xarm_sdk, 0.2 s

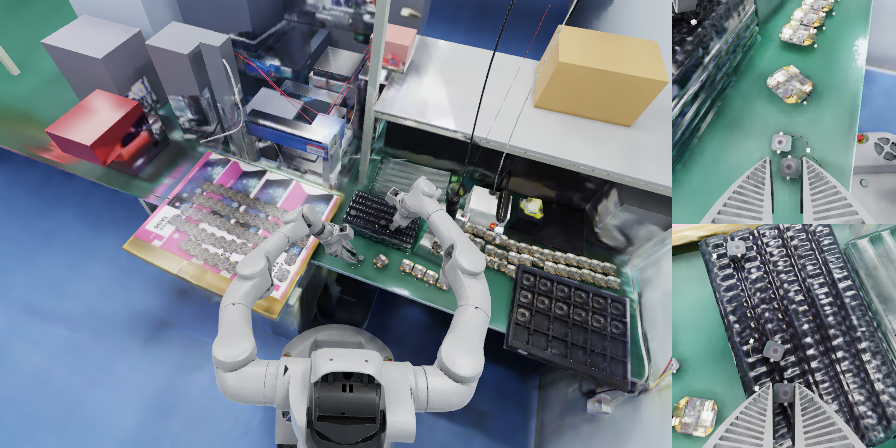R 695 -207 109, 24 14 -96, 76 -65 9, 19. L 590 -45 22, -1 -57 -82, -100 4 -1, 29. Camera -145 30 1332, 57 0 -82, 3 -100 2
right.set_servo_cartesian([694.5, -207.0, 108.7, 174.4, -14.8, 51.0])
right.set_gripper_position(134)
left.set_servo_cartesian([589.9, -45.3, 22.0, -179.3, -34.5, -92.5])
left.set_gripper_position(206)

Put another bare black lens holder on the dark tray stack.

right.set_servo_cartesian([694.3, -204.4, 107.7, 174.7, -15.2, 50.8])
right.set_gripper_position(61)
left.set_servo_cartesian([591.2, -46.5, 23.4, -179.4, -34.8, -92.1])
left.set_gripper_position(203)
